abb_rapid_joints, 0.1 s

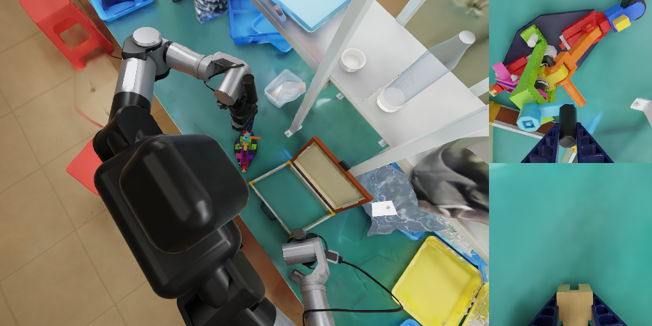R joints -24 -74 59 -119 -29 70 28, 263 -380 21, 25 -32 -91, -78 -62 0, 26. L joints -53 68 -47 -120 79 78 -80, 333 163 175, 6 -16 -99, 95 33 0, 16. Camera 118 -109 1044, 13 19 -97, 81 -58 0
T_ROB_R: MoveAbsJ [-24.2,-74.0,58.6,-119.4,-28.6,70.0,28.0], vmax, fine, tool0;
T_ROB_R: g_MoveTo 25.8;
T_ROB_L: MoveAbsJ [-52.9,68.0,-47.2,-119.6,78.6,78.3,-80.4], vmax, fine, tool0;
T_ROB_L: g_MoveTo 16.0;

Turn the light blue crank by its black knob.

T_ROB_R: g_MoveTo 0.0;
T_ROB_L: MoveAbsJ [-54.9,64.8,-48.0,-117.1,77.8,79.5,-80.8], vmax, fine, tool0;
T_ROB_L: g_MoveTo 12.3;
